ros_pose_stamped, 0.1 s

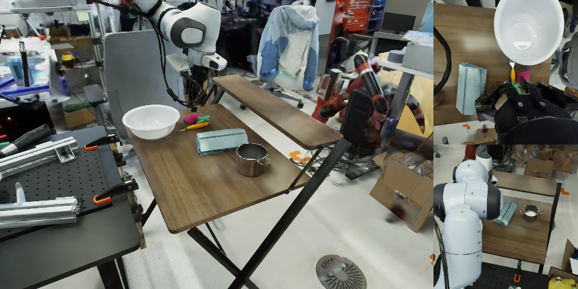R 637 182 102, -17 11 -98, -1 99 12, 28. Camera 324 -695 520, 36 77 -53, 90 -43 0
pose: {position: {x: 0.6370, y: 0.1817, z: 0.1021}, orientation: {x: 0.010, y: -0.995, z: -0.057, w: 0.085}}
gripper: {position: 0.0283}

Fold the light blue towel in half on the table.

pose: {position: {x: 0.6294, y: 0.1835, z: 0.0934}, orientation: {x: 0.007, y: -0.992, z: -0.077, w: 0.098}}
gripper: {position: 0.0280}
